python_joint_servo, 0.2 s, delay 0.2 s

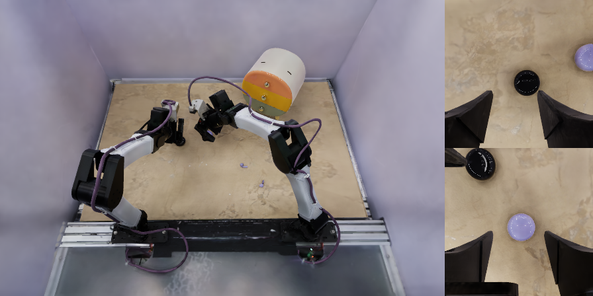R joints 38 130 103 -24 -20 -26, 416 72 63, 24 64 -73, 94 -33 2, 76. L joints -15 91 50 -4 -5 -4, 387 217 75, 70 -10 -71, -15 -99 -1, 65. Camera -166 9 950, 49 0 -87, 0 -100 0
right.servo_j([0.657, 2.264, 1.789, -0.420, -0.354, -0.462])
right.gripper.move(0.076)
left.servo_j([-0.261, 1.585, 0.865, -0.061, -0.088, -0.063])
left.gripper.move(0.065)

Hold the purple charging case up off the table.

right.servo_j([0.647, 2.282, 1.768, -0.352, -0.388, -0.446])
right.gripper.move(0.077)
left.servo_j([-0.261, 1.585, 0.864, -0.062, -0.088, -0.063])
